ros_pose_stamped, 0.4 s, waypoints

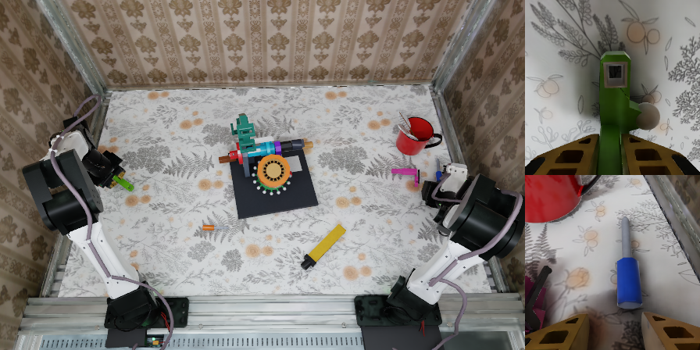R 342 -482 13, 80 -12 -59, -18 -98 -3, 33. L 373 450 26, 14 -8 -99, 79 -59 16, 12. Camera -161 0 965, 50 2 -87, 0 -100 -2
right_pose: {position: {x: 0.3419, y: -0.4820, z: 0.0129}, orientation: {x: 0.887, y: -0.087, z: 0.452, w: 0.026}}
right_gripper: {position: 0.0327}
left_pose: {position: {x: 0.3731, y: 0.4499, z: 0.0262}, orientation: {x: 0.892, y: 0.445, z: 0.044, w: 0.069}}
left_gripper: {position: 0.0115}

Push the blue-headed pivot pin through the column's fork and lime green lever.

right_pose: {position: {x: 0.3562, y: -0.4933, z: 0.0161}, orientation: {x: 0.879, y: -0.094, z: 0.464, w: 0.049}}
right_gripper: {position: 0.0321}
left_gripper: {position: 0.0000}
